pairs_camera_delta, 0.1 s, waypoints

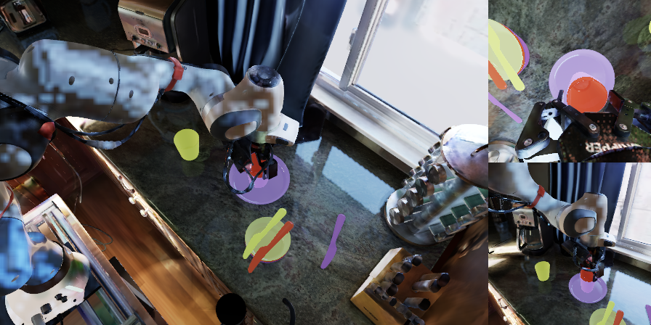R 41 9 965, 0 53 85, -46 -75 47, 88. Camera 921, 0 -53 -85

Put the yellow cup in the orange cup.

position x=-10 y=-17 z=-19 rotation rx=-0.1 ry=-0.4 rz=-0.6
